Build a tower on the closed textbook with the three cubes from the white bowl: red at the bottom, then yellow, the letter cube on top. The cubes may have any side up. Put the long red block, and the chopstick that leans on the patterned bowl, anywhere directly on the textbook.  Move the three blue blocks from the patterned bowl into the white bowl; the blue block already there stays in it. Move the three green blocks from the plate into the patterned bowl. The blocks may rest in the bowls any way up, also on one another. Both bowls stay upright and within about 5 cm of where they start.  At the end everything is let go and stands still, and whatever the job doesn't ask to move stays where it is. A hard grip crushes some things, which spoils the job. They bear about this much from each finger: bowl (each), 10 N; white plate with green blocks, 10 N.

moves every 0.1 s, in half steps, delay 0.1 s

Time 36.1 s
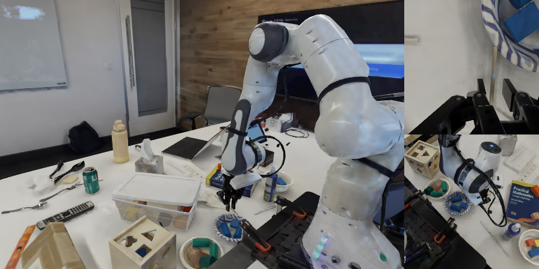C521 R539661451504600491412499452026e561493423

R495512510502500500473
R495512510502500500473
R495512508500500500477
R497512506500500498488
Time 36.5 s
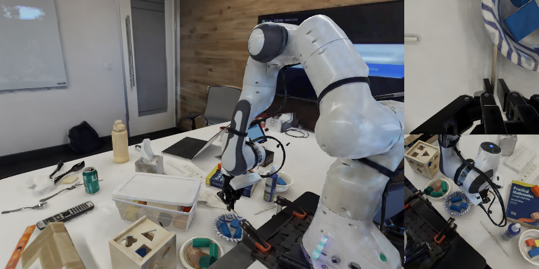C521 R539661451504600492412499452008e560493423

R497512506
R498512504
R498510500
R500508498
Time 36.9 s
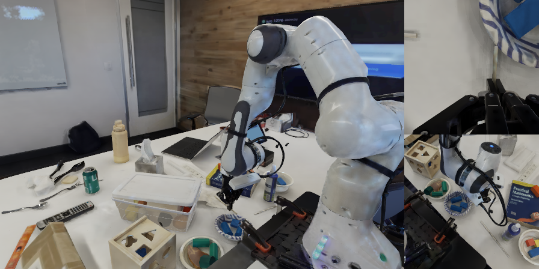C521 R539662453504600492412500452004e560494424

R502504496
R501504494
R501502494
R501502494
